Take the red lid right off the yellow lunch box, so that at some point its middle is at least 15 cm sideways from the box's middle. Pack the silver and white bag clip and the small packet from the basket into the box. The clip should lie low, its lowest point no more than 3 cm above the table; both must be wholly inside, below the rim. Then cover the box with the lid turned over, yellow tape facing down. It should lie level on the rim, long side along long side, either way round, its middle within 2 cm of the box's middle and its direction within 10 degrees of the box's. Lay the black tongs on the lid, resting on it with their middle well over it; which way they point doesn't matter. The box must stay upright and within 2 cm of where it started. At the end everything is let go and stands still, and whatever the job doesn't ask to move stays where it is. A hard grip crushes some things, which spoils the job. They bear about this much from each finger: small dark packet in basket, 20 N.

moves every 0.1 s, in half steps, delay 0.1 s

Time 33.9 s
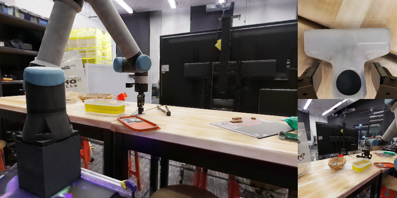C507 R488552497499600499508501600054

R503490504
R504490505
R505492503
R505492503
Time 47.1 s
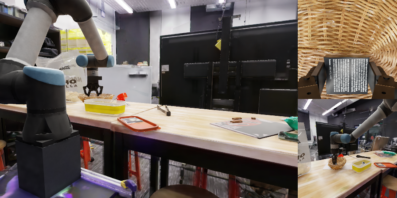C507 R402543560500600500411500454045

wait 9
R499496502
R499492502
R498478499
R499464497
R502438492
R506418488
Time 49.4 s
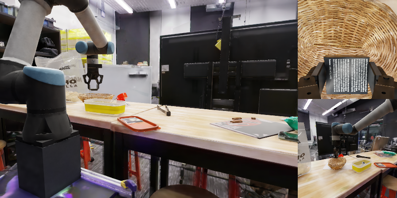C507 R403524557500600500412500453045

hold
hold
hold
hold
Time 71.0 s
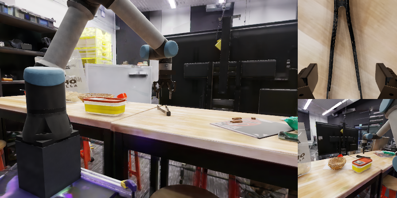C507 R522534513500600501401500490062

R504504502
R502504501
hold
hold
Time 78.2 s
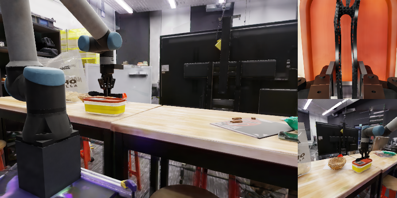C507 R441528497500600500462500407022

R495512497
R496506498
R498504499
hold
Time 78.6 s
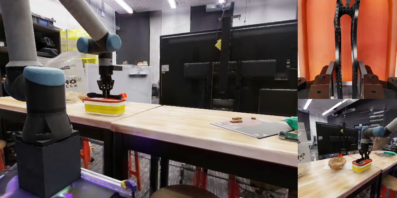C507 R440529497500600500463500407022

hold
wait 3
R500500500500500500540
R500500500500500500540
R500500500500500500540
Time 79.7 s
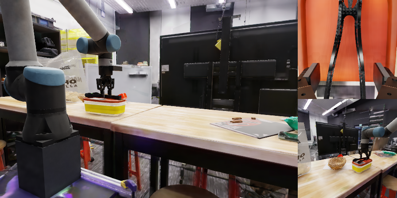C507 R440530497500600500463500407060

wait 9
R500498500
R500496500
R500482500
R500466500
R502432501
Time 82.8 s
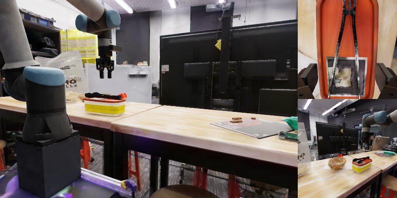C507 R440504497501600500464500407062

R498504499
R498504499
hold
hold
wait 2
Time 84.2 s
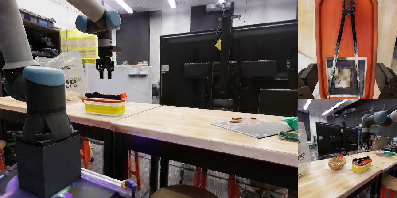C507 R440505497500600500463500407062

hold
hold
hold
hold
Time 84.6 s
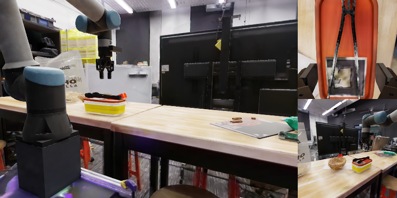C507 R440505497500600500463500407062

done
